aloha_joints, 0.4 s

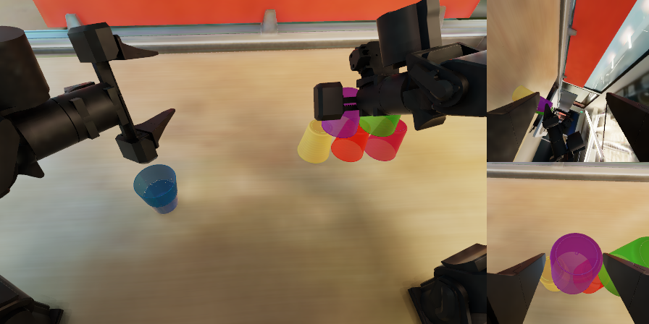R joints 19 70 45 -17 12 10, 343 -233 150, 75 3 -66, 5 -100 1, 72. L joints -29 56 30 16 10 -106, 294 110 235, 76 -62 -18, 33 12 94, 86. Camera -55 -1 465, 63 -3 -77, -5 -100 0
[-0.506, 0.984, 0.527, 0.271, 0.177, -1.845, 1.00, 0.324, 1.216, 0.777, -0.303, 0.213, 0.180, 0.83]

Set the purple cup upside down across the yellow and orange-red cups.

[-0.506, 0.984, 0.527, 0.271, 0.177, -1.845, 1.00, 0.328, 1.194, 0.838, -0.386, 0.216, 0.183, 0.84]
